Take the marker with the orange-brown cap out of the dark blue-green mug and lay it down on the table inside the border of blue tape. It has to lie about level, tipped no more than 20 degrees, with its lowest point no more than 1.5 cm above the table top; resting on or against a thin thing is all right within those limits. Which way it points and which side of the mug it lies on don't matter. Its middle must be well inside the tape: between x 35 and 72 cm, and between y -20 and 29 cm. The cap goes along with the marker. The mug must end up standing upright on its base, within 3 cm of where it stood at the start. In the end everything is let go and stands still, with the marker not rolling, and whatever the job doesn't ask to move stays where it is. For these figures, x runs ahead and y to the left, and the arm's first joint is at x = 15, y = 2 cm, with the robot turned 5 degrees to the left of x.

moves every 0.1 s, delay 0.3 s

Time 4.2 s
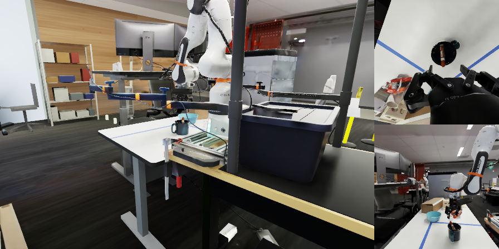C515 R494573604502599512401500510088e527421533

R497501507
R498502506
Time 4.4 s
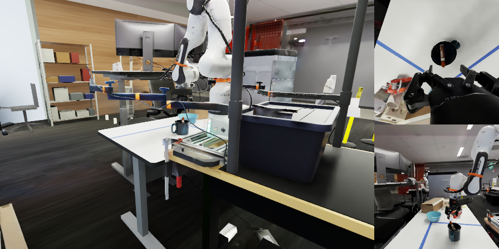C515 R493574604502599513401501511088e527421534

R499502504
R500502502
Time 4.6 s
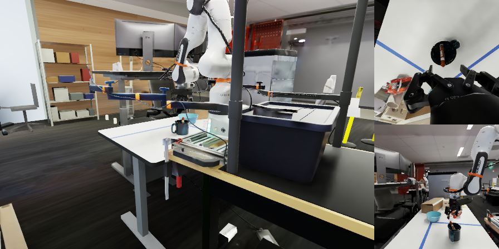C515 R493573604502599513401500511088e527421534

hold
hold
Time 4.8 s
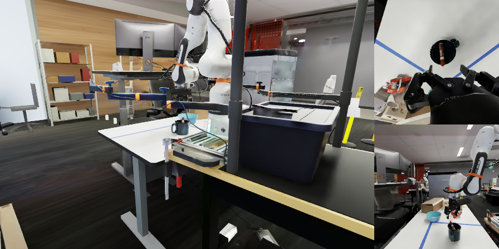C515 R493574605502599513401500512088e526421534

hold
hold
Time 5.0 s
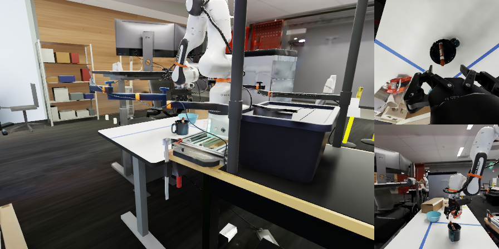C515 R493574605502599514401500512088e526422535

hold
hold
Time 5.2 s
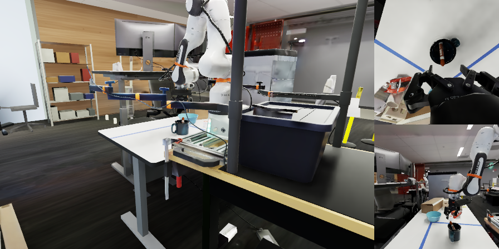C515 R493574606502599514401500512088e526422535

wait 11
R502508503500498500460
R503515506500496500460
R505521509500495500461
R506521508500495500470
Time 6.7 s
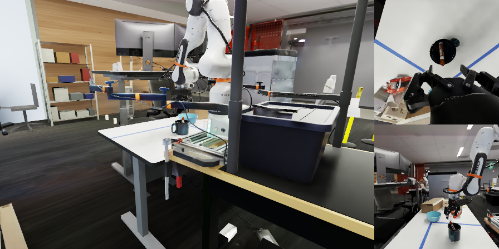C515 R493574606502599514401500512086e526422535

R505523508499495500479
R503522508499495500489
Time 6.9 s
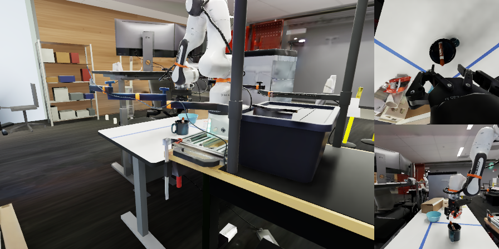C515 R493575606501599514401500511071e525422536

R501520507499495500500
R499519507499496500500
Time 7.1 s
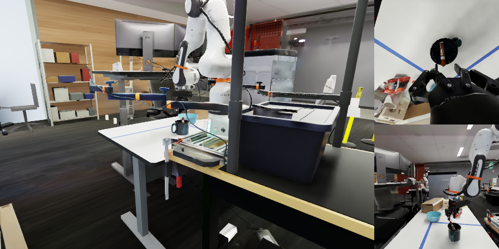C515 R494577606501599514400500509052e524423538

R499518506499496500500
R498516505499496500500
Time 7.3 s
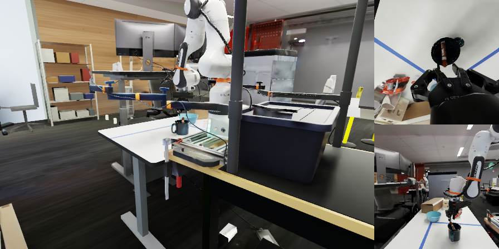C515 R495579607501599514400500508045e524424540

R499516505499497500500
R499516504
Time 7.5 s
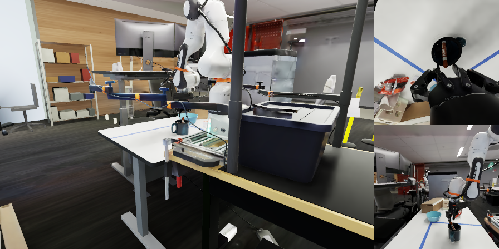C515 R495581607501599514400500506046e523425541

R499514504
R499511504
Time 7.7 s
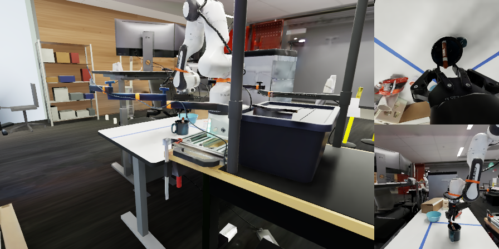C515 R495582608501599514400500505046e522426542

R499509504
R499507504
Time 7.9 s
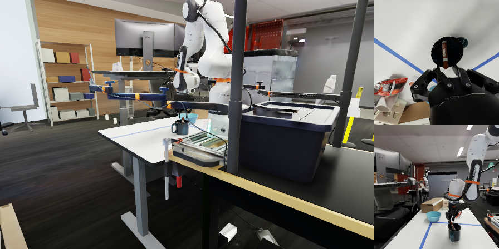C515 R495584608501599514400501505046e521427543

R499507503
R499507503
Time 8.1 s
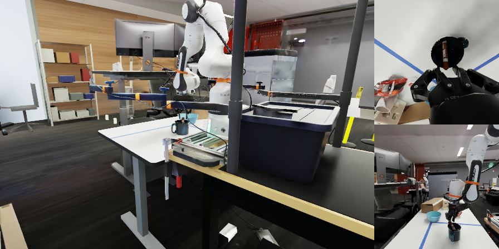C515 R495584608501599514400501505046e521427544

R499506503
R499505502
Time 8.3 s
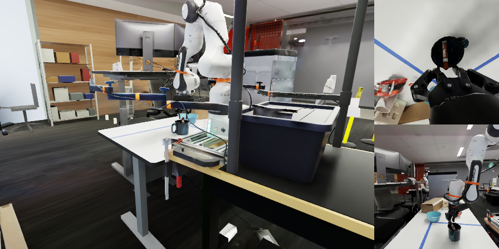C515 R495584608501599514400501505046e521428544

R499503501
hold
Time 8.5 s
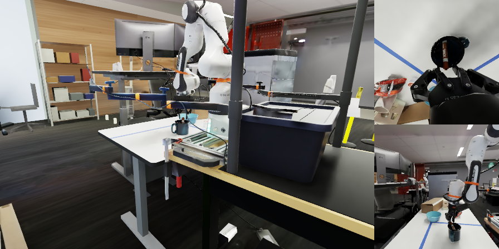C515 R495585608501599514400501504046e521428545

hold
hold
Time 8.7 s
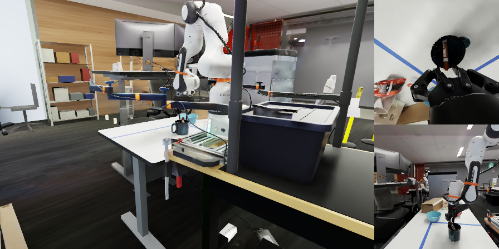C515 R495586609501599514400501503046e520429546

hold
hold
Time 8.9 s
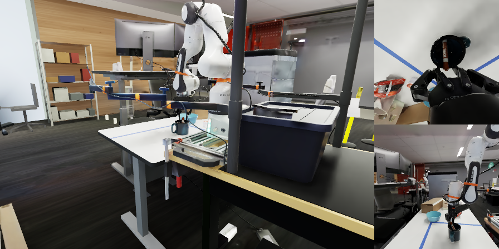C515 R494587609501599513400500503046e520429546

hold
hold
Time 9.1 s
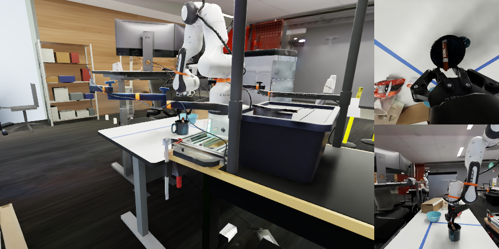C515 R494586609501599514400500503046e520429546

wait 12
R501500498500500500460
R501500499500500500460
R501500499500500500460
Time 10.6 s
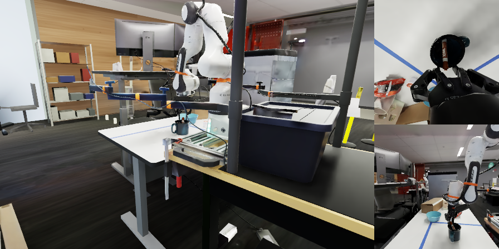C515 R494586609501599514400500503046e520429546

R500499500500500500468
R500500500500500500477
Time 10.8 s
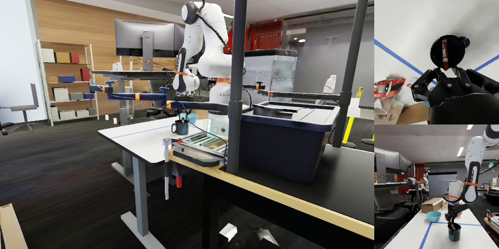C515 R494586609501599514400500503038e520429546

R500500500500500500483
R500500500500500500483
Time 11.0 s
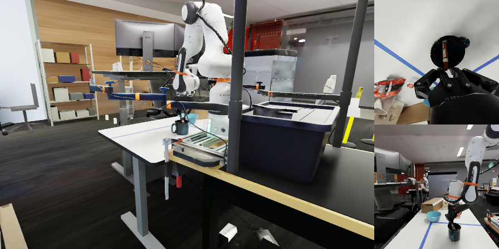C515 R494586608501599513400500503021e520429546

R500500501500500500483
hold
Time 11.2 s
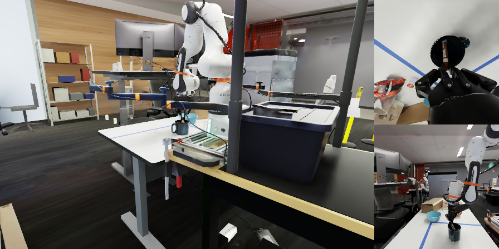C515 R494586608501599513400500503018e520429546

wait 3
R501490503498500500490
R501480505495500500490
R502462509490500500490
R501447514487499500490
R501438516485499501490
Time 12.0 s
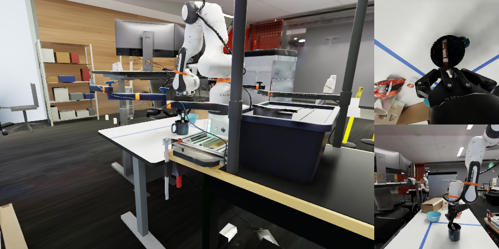C515 R494585609500599513400500504018e521428546

R499435517485499501490
R498454511489499501490
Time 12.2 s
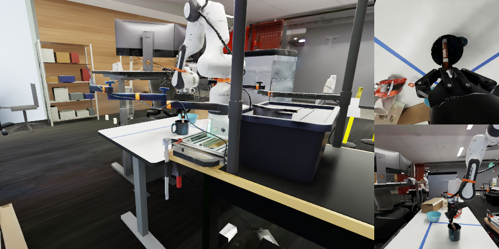C515 R495581609500600508400500504018e525426543

R497475506493499500490
R497494501495499500490
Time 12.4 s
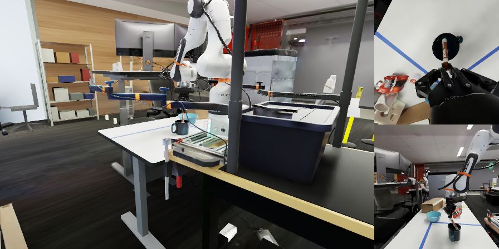C515 R495572612500600501400500504018e529423539

R498503499496499499490
R498505500497500499490
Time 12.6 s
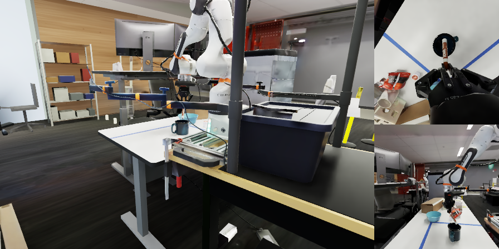C515 R495564614499600497400499504018e531421535

R499504501
R499504503
